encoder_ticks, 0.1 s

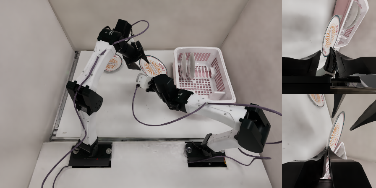R joints 51 83 57 2 25 -49, 333 -35 225, 83 37 -41, 53 -31 79, 5. L joints -24 118 133 -74 23 -48, 384 31 278, 25 -55 -80, 22 -77 60, 58. Camera -104 39 843, 48 0 -88, -1 -100 -1
2634,2988,2693,2066,2329,1496,5,1773,3394,3563,1205,2313,1504,58

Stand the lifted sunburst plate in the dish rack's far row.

2634,2981,2687,2071,2337,1497,0,1786,3358,3565,1189,2312,1522,58
